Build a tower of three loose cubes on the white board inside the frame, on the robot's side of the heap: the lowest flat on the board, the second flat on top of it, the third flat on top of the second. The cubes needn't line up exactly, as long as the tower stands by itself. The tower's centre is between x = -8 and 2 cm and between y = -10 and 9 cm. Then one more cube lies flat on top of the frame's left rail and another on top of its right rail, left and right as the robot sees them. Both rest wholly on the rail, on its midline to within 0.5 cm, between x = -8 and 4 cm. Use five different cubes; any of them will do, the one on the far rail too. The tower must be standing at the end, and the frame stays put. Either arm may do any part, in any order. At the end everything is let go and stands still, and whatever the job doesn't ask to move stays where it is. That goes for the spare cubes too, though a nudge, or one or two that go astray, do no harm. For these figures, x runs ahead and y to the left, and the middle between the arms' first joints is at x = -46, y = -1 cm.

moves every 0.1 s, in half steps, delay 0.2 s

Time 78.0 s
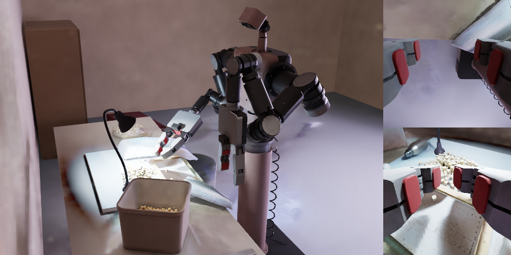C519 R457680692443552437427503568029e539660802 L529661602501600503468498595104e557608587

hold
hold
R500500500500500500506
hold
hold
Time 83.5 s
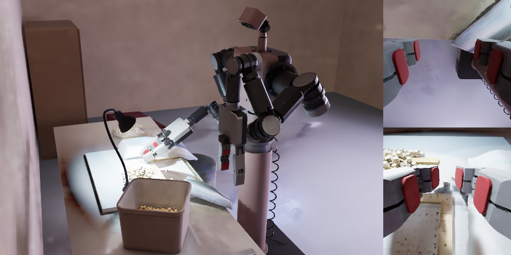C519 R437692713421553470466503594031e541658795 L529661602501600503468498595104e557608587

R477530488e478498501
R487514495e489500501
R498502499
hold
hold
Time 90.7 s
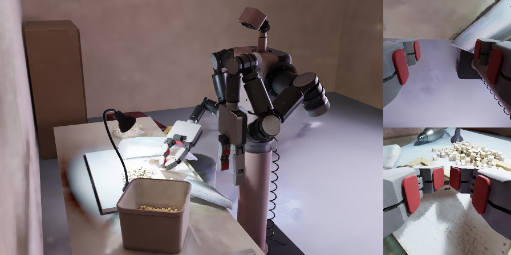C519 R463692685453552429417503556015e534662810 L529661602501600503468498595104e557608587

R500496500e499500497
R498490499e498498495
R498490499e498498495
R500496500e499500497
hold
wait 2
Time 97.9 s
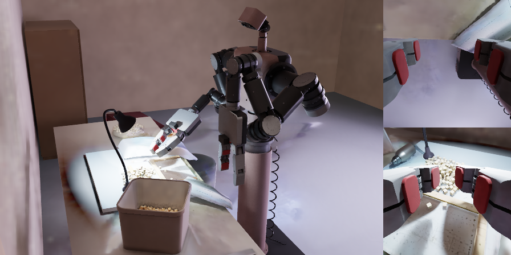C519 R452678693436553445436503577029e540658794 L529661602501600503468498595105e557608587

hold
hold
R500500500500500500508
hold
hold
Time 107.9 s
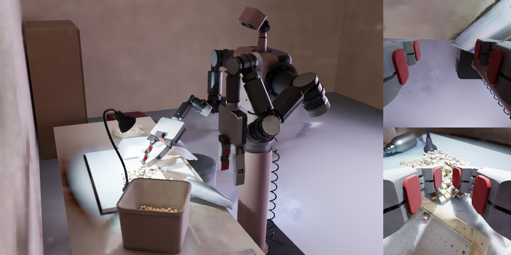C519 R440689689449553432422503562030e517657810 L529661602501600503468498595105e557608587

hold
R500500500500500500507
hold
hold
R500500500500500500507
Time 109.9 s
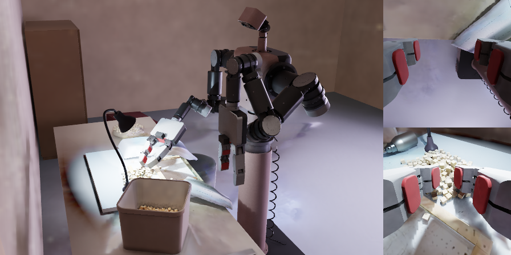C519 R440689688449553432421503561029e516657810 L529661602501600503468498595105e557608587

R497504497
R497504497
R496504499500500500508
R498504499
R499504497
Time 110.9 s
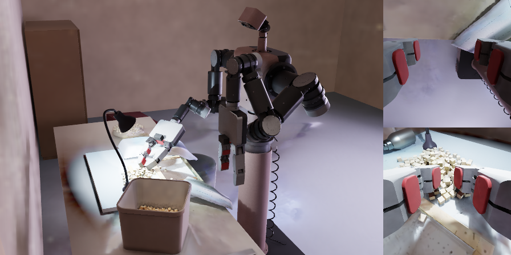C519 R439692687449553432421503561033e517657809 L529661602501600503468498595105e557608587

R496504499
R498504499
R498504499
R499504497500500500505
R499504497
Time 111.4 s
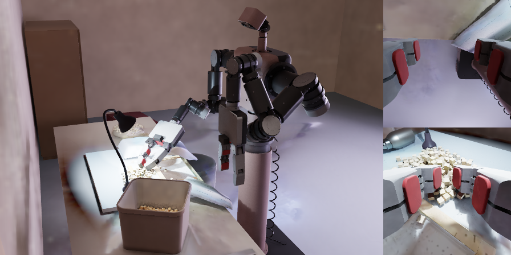C519 R438692687449553432421503561030e517657809 L529661602501600503468498595105e557608587

R499504497
R500504500500500500507
R498504499
R498506499500500500506
R498504499
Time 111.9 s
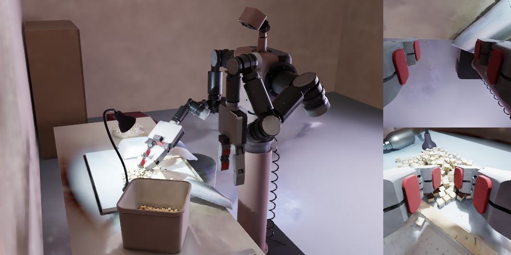C519 R438693686449552432421502561031e517657808 L529661602501600503468498595105e557608587

R498504499
R500500500
R500500500
R500500500
R500498500
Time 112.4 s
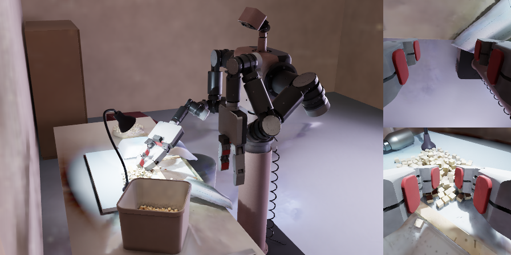C519 R437693686449552432421503561033e517657808 L529661602501600503468498595105e557608587

hold
hold
hold
hold
hold
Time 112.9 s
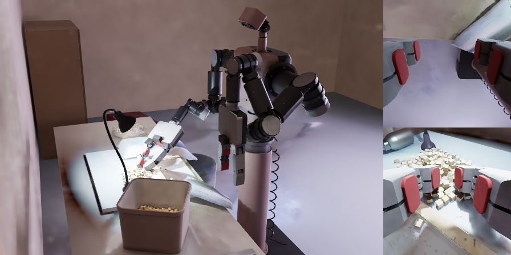C519 R437693686449552432421503561033e517657808 L529661602501600503468498595105e557608587

hold
hold
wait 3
R503500503
R503498503
R503500503
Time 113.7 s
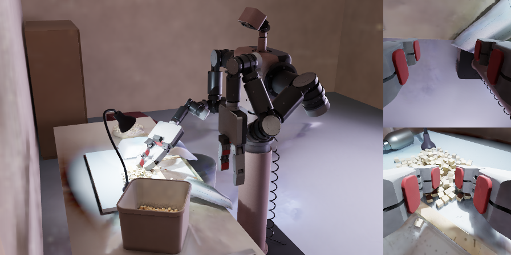C519 R437693686449552432421503561033e517657808 L529661602501600503468498595105e557608587

hold
hold
hold
hold
R500500500500500500484
R500500500500500500484
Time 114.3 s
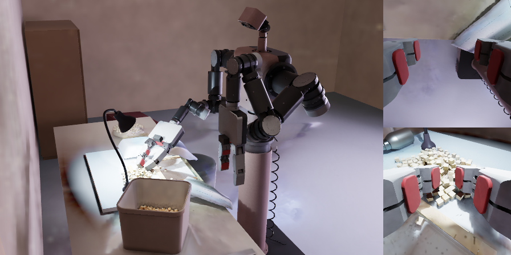C519 R438693687449552432421503562033e517657808 L529661602501600503468498595105e557608587

hold
hold
hold
hold
hold
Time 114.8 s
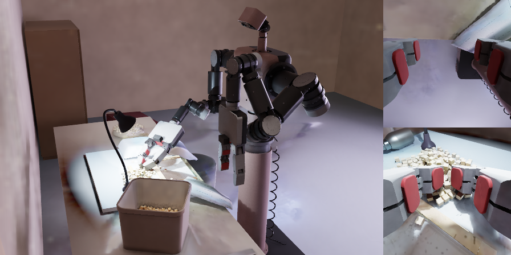C519 R438693687449552432421503562015e517657808 L529661602501600503468498595105e557608587

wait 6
R500494500
R500486500
R500490500
R501496498
hold
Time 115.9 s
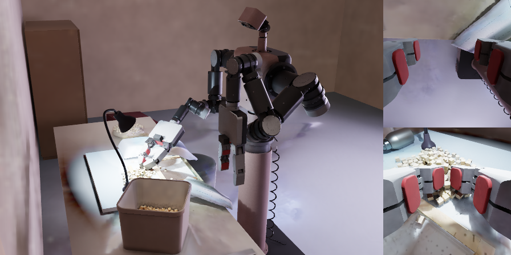C519 R438692687449553432421503562015e517657808 L529661602501600503468498595105e557608587

hold
R500492500
R500484500
R500480500500494500500
R503480499500488500500
R509478499500488500500
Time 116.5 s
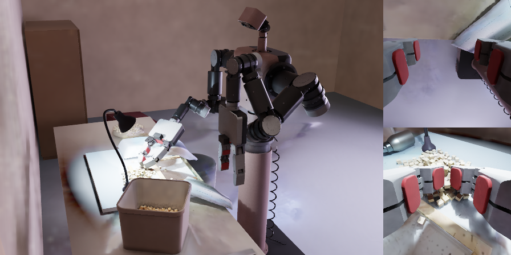C519 R438690687450553432421503561015e516656809 L529661602501600503468498595105e557608587

R517480500500486500500
R513488500500492500500e473488523
Re485494512
hold
hold
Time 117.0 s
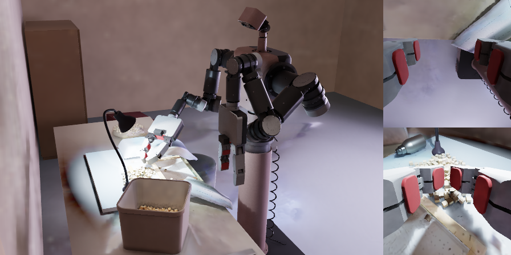C519 R441686687456553427415503553015e509654813 L529661602501600503468498595105e557608587

hold
R514506496e511506499
R548516491500498500500e541520493
R581524486e573532485
R594522486e589532482
R584512491e584524484
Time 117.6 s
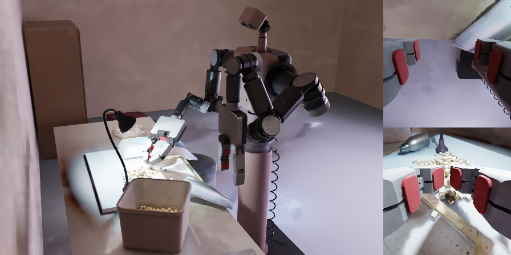C519 R447688686456553427415502553015e513656813 L529661602501600503468498595105e557608587

R554504497498502499500e559514488
R522502499e525506496
R504502499
hold
hold
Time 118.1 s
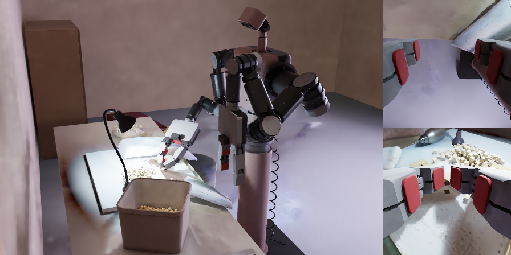C519 R461690685456553427415503553015e529661810 L529661602501600503468498595105e557608587

hold
R503506503e501500503
R506516506e508502509
R506518508e507502511
R504512506e502502505
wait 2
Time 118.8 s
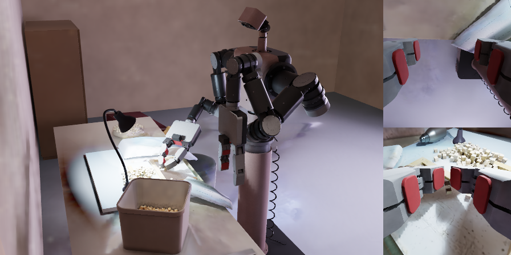C519 R462692685456552427415503553015e529661812 L529661602501600503468498595105e557608587

hold
hold
R498498499e497498497
R497492501e496498494
R499488502e498498495
R499494502e497500497
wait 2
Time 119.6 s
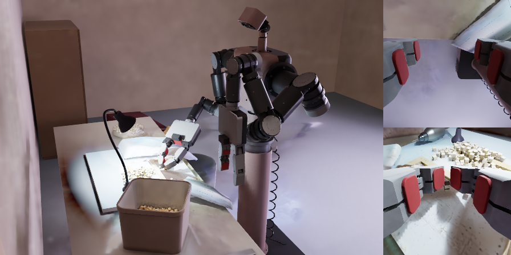C519 R462692686456553427416503553015e530661812 L529661602501600503468498595105e557608587

hold
hold
R502502501e500500500
R503508503e503500503
R502510505e504502506
R501508504e501500503
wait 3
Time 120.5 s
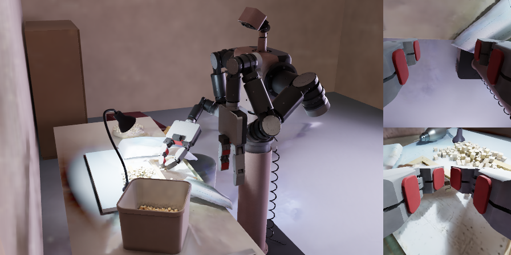C519 R462692686456552427415503553015e530661813 L529661602501600503468498595105e557608587

hold
hold
R498504499
R498504499
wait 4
R500500500500500500519
R500500500500500500519
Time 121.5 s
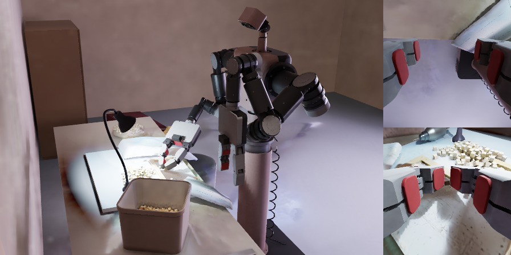C519 R462693686456552427415503553015e530661813 L529661602501600503468498595105e557608587

R500500500500500500507
hold
hold
R500500500500500500507
hold
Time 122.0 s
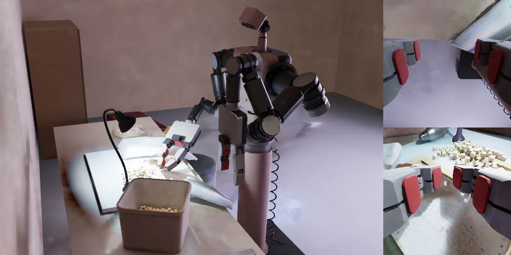C519 R462693686456552427415503553030e530661813 L529661602501600503468498595105e557608587

hold
R500500500500500500506
hold
hold
R500500500500500500508
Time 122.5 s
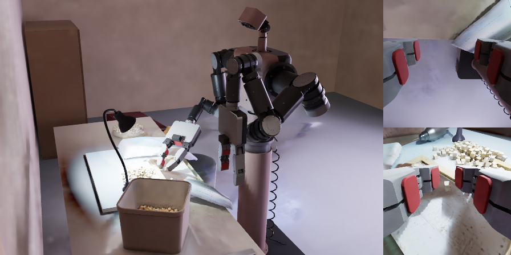C519 R462693686456552427415503553030e530661813 L529661602501600503468498595105e557608587

hold
hold
R500500500500500500507
hold
hold
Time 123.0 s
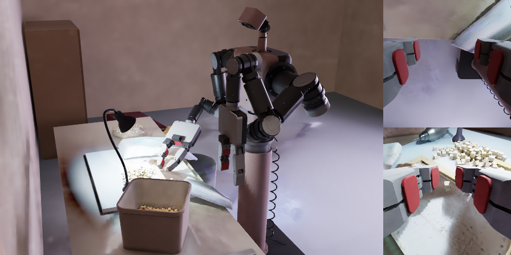C519 R462693686456552427415503553034e530661813 L529661602501600503468498595105e557608587

R500500500500500500509
hold
hold
R500500500500500500508
hold
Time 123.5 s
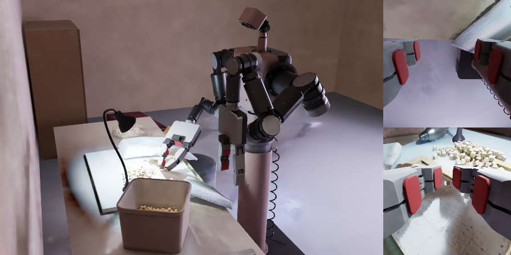C519 R462693686456552427415503553030e530661813 L529661602501600503468498595105e557608587

hold
R500500500500500500508
hold
hold
R500500500500500500508
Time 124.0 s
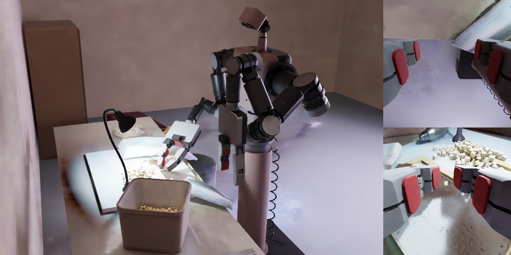C519 R462693686456552427415503553028e530661813 L529661602501600503468498595105e557608587

hold
hold
R500500500500500500508
hold
hold
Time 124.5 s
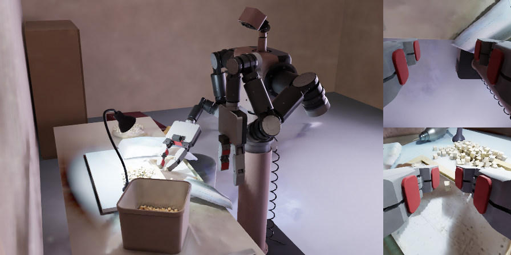C519 R462693686456552427415503553033e530661813 L529661602501600503468498595105e557608587

R500500500500500500508
hold
hold
R500500500500500500507
hold
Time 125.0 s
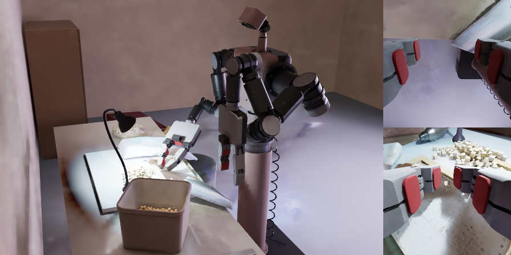C519 R462693686456552427415503553032e530661813 L529661602501600503468498595105e557608587

hold
R501500498500500500506
R500500500
hold
R500500500500500500506
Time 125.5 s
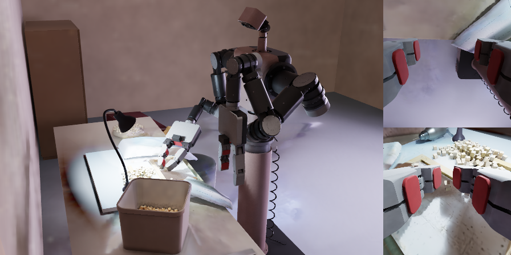C519 R462693686456552427415503553029e530661813 L529661602501600503468498595105e557608587

R503488499
R500478500
R498470499
R501464498
R482452511500512500500
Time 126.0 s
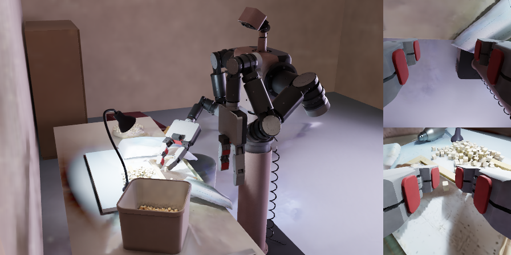C519 R462691687456553428416503554031e529661812 L529661602501600503468498595105e557608587

R461442522500524500500e510494453
R449436527498528499500
R442438533500528500500
R466462520500516500500
R493486502
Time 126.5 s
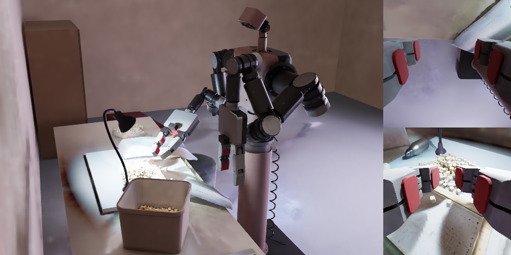C519 R453678693445554436426503567035e529660803 L529661602501600503468498595105e557608587

R501500498500500500507
hold
hold
R499500502500500500508
hold
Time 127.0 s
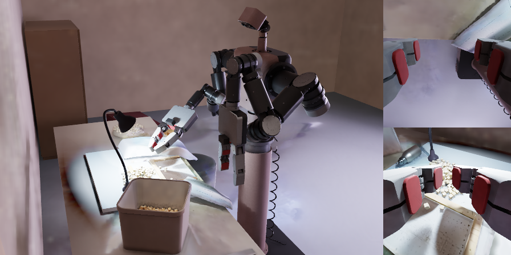C519 R450674694442553439429503570030e529658799 L529661602501600503468498595105e557608587

hold
R500500500500500500508
hold
hold
R500500500500500500508
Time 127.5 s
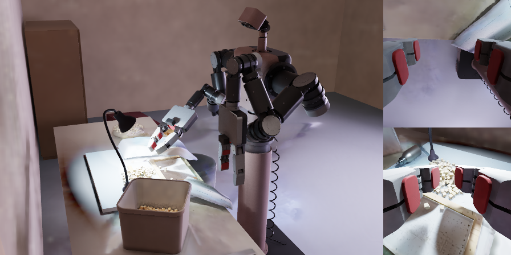C519 R450674694442553439429503570030e529658799 L529661602501600503468498595105e557608587

hold
hold
R500500500500500500507
hold
hold
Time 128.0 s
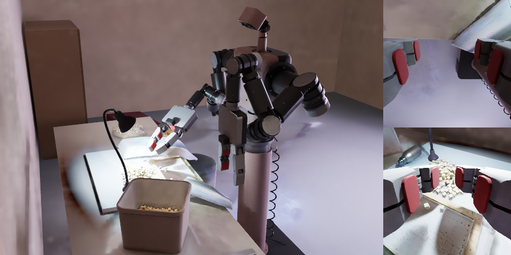C519 R450674694442553439429503570034e529658799 L529661602501600503468498595105e557608587

R500500500500500500509
hold
hold
R500500500500500500508
hold
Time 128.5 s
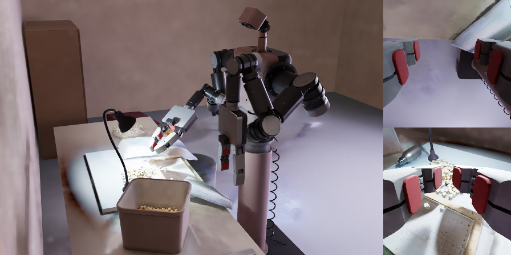C519 R451674694442553439429503570030e529658799 L529661602501600503468498595105e557608587

hold
R500500500500500500509
hold
hold
R496504501500502500508e499500502
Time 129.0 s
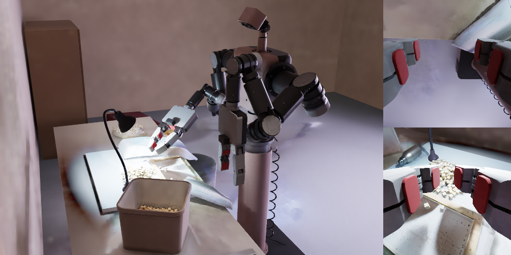C519 R451674694442553439429503570029e529658799 L529661602501600503468498595105e557608587

R481516506501510498500e496498494
R464530513503518497500e490494486
R448538522506526496508e486488478
R437542529506534496500e483484471
R433540536503538497500e481482470
